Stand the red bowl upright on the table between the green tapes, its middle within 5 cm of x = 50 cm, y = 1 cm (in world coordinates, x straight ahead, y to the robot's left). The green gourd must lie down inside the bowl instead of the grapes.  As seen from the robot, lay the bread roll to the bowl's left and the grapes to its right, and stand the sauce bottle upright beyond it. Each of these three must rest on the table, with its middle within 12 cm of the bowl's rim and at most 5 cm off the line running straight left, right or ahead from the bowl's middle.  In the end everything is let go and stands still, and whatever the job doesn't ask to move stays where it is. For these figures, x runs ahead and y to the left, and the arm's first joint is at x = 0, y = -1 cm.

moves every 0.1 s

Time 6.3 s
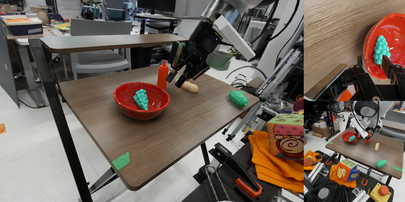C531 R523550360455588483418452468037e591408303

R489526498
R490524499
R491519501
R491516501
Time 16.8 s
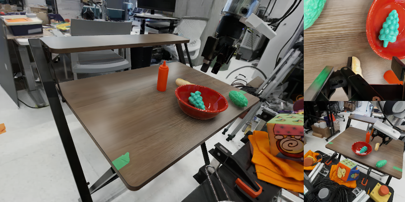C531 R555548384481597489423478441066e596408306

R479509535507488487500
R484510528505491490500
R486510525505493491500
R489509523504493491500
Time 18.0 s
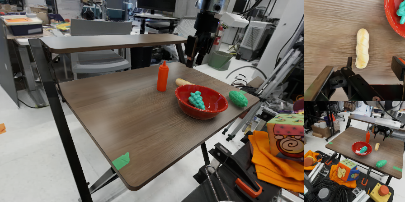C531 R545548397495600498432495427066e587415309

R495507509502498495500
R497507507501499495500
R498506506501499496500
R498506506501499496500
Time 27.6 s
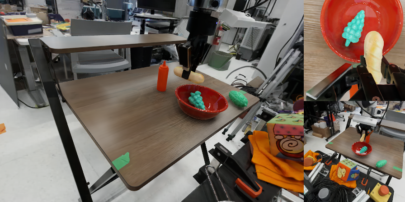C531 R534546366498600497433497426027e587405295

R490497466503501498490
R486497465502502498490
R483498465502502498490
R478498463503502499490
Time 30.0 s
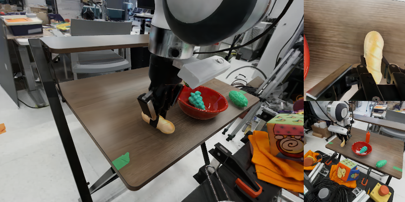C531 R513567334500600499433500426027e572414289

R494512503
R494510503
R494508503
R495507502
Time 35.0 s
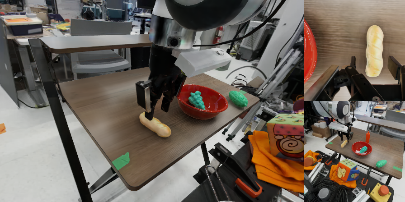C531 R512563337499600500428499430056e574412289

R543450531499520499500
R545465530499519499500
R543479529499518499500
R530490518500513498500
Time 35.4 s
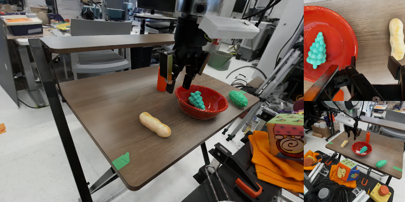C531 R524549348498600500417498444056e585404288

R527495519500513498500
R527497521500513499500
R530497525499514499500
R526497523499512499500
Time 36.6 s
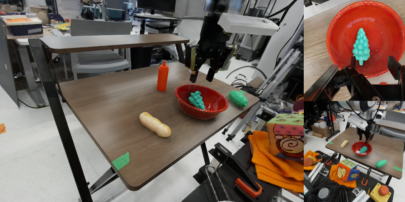C531 R544548364500600501406500465056e590403292

R505499506499507501500
R506499507499507501500
R504499505499506500500
R502499503499505500500
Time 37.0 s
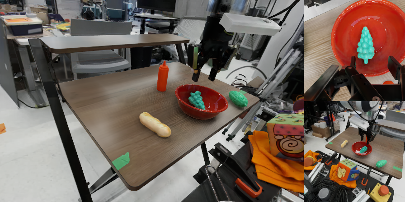C531 R546548366500600501405500468056e591403292

R499500501499504500500
R498500500499504500500
R498500500499503500500
R498500500499503500500
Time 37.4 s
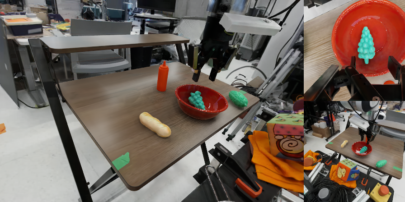C531 R546548365500600501405500469056e591403292

R498500501499503501500
R498499501
R498499502
R497499501
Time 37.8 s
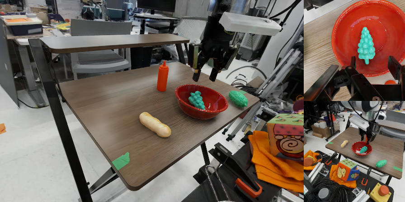C531 R546548365499600500404499472056e591403292

R497500501
R498500501
hold
hold
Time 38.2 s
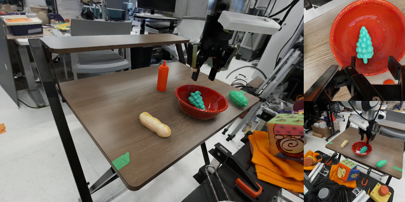C531 R545547366499600500404499472056e590403292

R501502501
hold
hold
hold
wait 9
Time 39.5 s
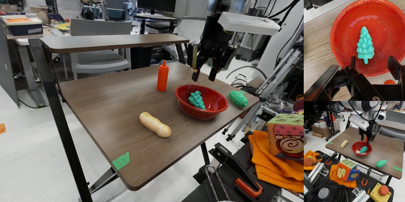C531 R546548366499600500404499471056e590403292

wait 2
R500515500500499500500
R500528500500497500500
R500538500500497500500
R499534501
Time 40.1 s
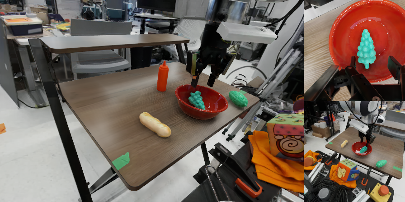C531 R546552365499600500405499470056e588405294

R498531502500498500500
R497525503
R497521503501498501500
R497518502
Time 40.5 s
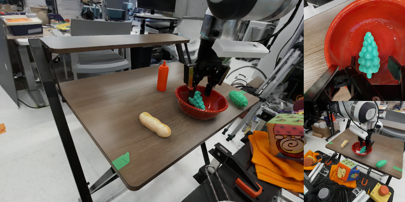C531 R546562365501600499405500468056e583410298

R497516502
R497513501500499501500
R497512501
R497511502501499501500
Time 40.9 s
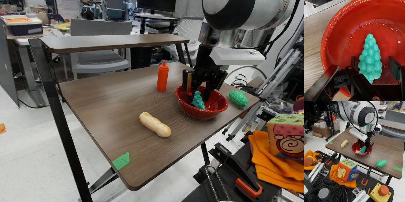C531 R546565365501600499406501467056e581412300

R497510502
R497509501501499502500
R497506501
R498503501
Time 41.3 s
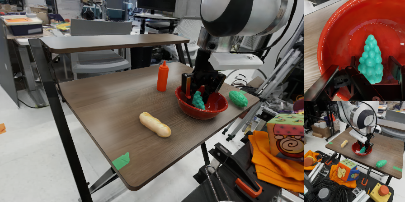C531 R546568365501600500406501466056e580414301

R498501501
R498500501
R497500501
R497500500
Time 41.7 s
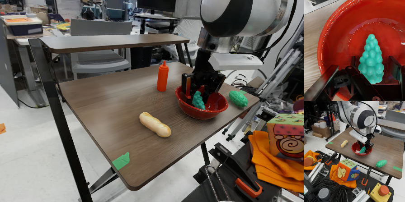C531 R546568365500600500406500466056e581414302

hold
hold
hold
hold
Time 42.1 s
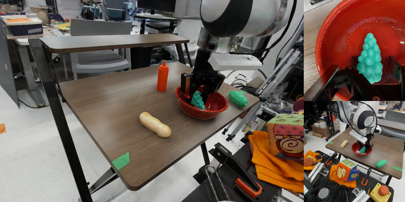C531 R545568365499600500406499466056e581414302

hold
hold
R501499499500500500460
R501499499500500500460
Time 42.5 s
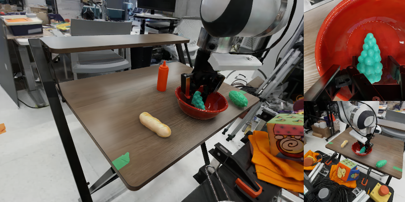C531 R545568365499600500406499466048e581414302

R501499499500500500460
R501499499500500500460
R501499499500500500460
R501499499500500500460
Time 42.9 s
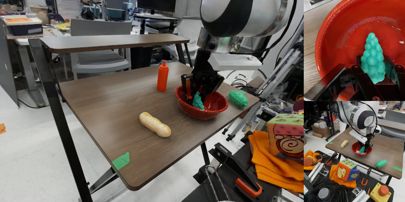C531 R545568365499600500406499466040e581414302

R501499499500500500460
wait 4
R501478499
R501457499
R503439501499503499490
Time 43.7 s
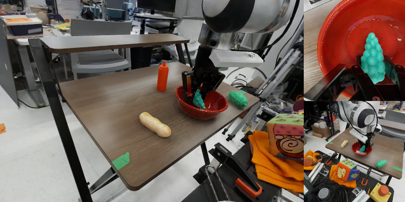C531 R545566366498600501406499466040e582413301

R505427501499506499490
R514431506499513498490
R522440511499519498490
R532459518499522497490
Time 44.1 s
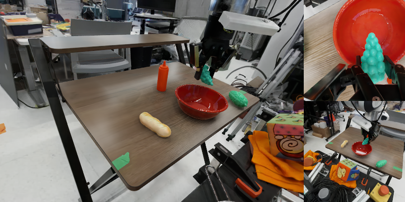C531 R548546370497600500403497477040e591403294

R537474524499523497490
R530486521499519497490
R530496523499519497490
R530501526499520497490
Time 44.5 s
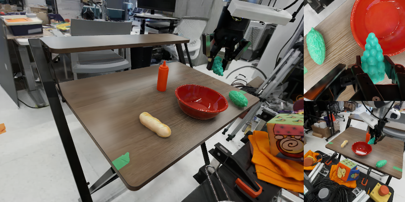C531 R557542376497600501400497494040e595401293

R524503524499517497490
R523514526499516498490
R520524527498516498490
R515525524499513498490
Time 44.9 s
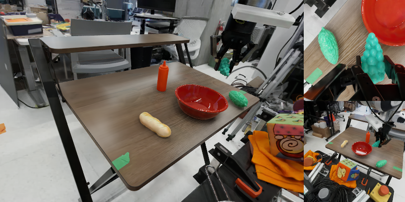C531 R566544381497600500401497511040e596402297

R509535522499509497490
R503541519500506498490
R498544516500503498490
R497537514
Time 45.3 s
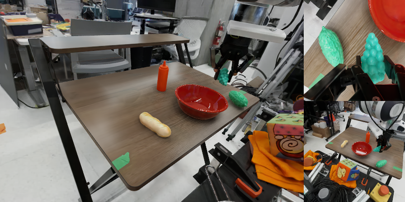C531 R569554383499600500401499517040e592407302

R496533513
R495528513
R495525512
R495522511
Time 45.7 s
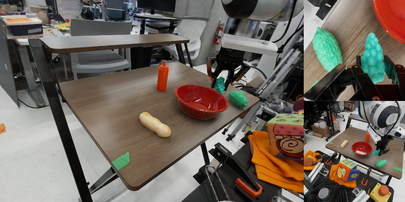C531 R569561384500600499401500517040e589412306

R496520511
R495517511
R495516511
R495515510
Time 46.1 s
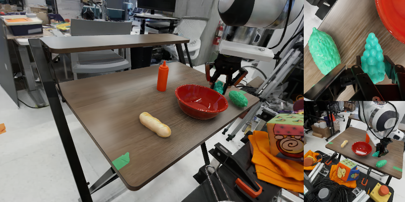C531 R569565384500600499401500517040e587415309

R495515510
R496514510
R496511510
R496508510
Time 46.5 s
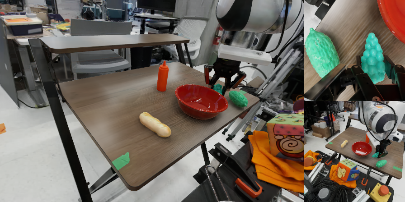C531 R569568384500600499401500517040e587416310

R495506509
R495505509
R496504508
R497504505
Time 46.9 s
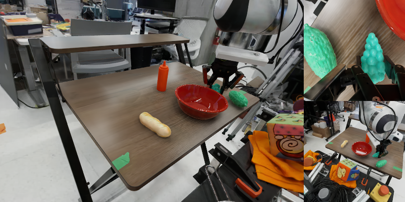C531 R568569386500600500401500517040e586417311

R499502502
hold
hold
R500498499
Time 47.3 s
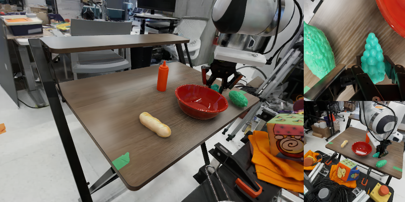C531 R568570387500600500401500516040e586418312

R500498498
R500499498
R500499498
R500499498
R500499498
R500499498
R500499498
R500499498
R500499498
R501498499
R500498499
R500498499
R500498499
R501498499
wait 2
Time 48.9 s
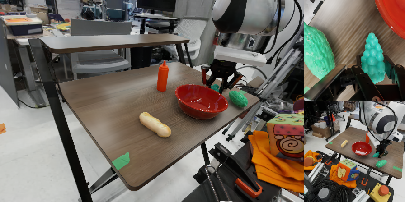C531 R568569386500600500401500516040e586418311

R501499500501501500515
R501499499501501500515
R501500499501501500515
R501500500501500500510
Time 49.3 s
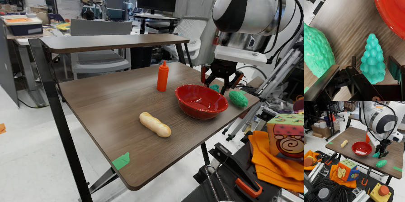C531 R568569386500600500401500517055e586418311

hold
hold
hold
hold
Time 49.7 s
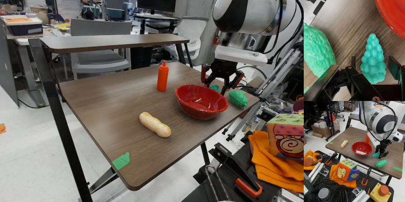C531 R568569386500600500401500517056e586418311

hold
hold
hold
hold
R503478498500496500500
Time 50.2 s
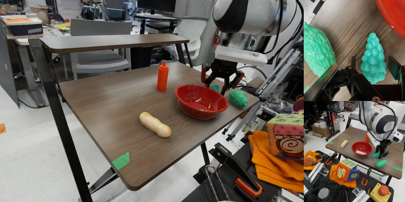C531 R568569387500600501401499517056e587417311

R507456496500492500500
R522443490499486500500
R537437482498481499500
R542451477498482499500
